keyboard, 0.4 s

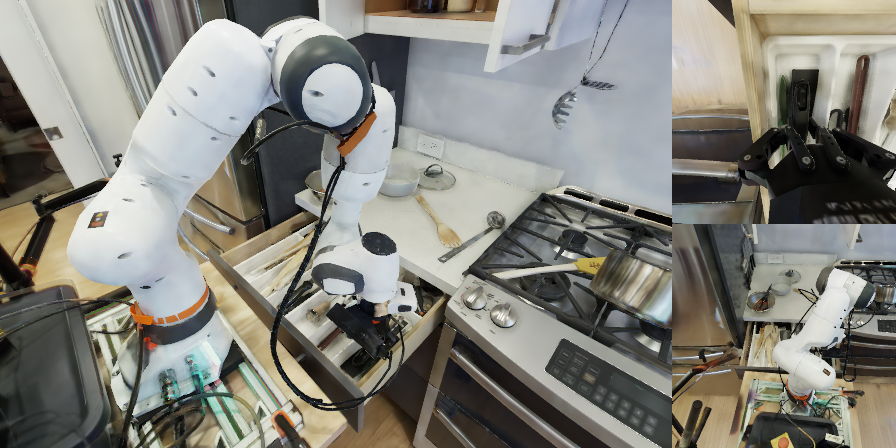R 80 748 503, 2 100 2, -69 0 72, 27. Camera 632, -1 58 81, 100 2 0

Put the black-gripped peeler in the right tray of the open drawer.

> a1 x27
